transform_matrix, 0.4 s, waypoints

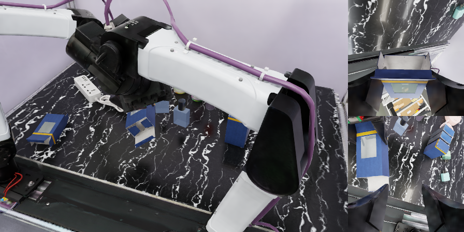R 159 -79 281, 81 13 -57, 39 -85 36, 55. L 245 10 175, 10 -52 -85, 40 -76 51, 62. Camera -305 -324 651, 72 31 -63, 40 -92 0
right matrix: 0.434 0.386 0.814 0.159 0.512 -0.849 0.130 -0.079 0.742 0.360 -0.566 0.281; gripper: 0.055
left matrix: 0.910 0.401 0.101 0.245 0.392 -0.760 -0.518 0.010 -0.131 0.511 -0.849 0.175; gripper: 0.062

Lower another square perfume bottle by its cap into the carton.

right matrix: 0.608 0.320 0.726 0.218 0.388 -0.918 0.080 -0.094 0.693 0.233 -0.683 0.283
left matrix: 0.979 0.155 0.132 0.233 0.203 -0.777 -0.595 0.020 0.010 0.609 -0.793 0.177; gripper: 0.057
